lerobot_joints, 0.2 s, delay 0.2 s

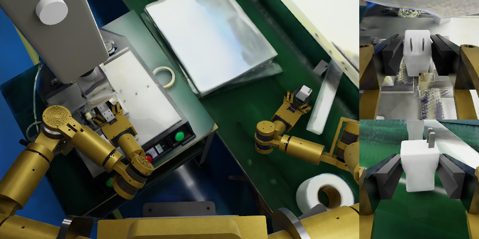R joints -65 64 26 -75 -28 93 114, 538 -535 61, 69 -62 -38, -67 -75 1, 42. L joints 21 93 17 -105 -45 134 -154, 431 265 259, 69 45 -57, 55 -83 0, 32. Camera 12 3 1337, 32 -1 -95, -3 -100 0
{"right_j1.pos": -65.0, "right_j2.pos": 64.2, "right_j3.pos": 26.2, "right_j4.pos": -74.5, "right_j5.pos": -28.1, "right_j6.pos": 93.4, "right_j7.pos": 114.2, "right_grip.pos": 46, "left_j1.pos": 20.7, "left_j2.pos": 92.9, "left_j3.pos": 16.6, "left_j4.pos": -105.0, "left_j5.pos": -45.4, "left_j6.pos": 134.1, "left_j7.pos": -154.3, "left_grip.pos": 35}

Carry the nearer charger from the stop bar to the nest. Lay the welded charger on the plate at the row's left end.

{"right_j1.pos": -54.6, "right_j2.pos": 63.9, "right_j3.pos": 32.3, "right_j4.pos": -82.4, "right_j5.pos": -12.7, "right_j6.pos": 96.3, "right_j7.pos": 99.4, "right_grip.pos": 0, "left_j1.pos": 24.7, "left_j2.pos": 91.8, "left_j3.pos": 11.9, "left_j4.pos": -110.4, "left_j5.pos": -43.5, "left_j6.pos": 141.4, "left_j7.pos": -154.3, "left_grip.pos": 0}
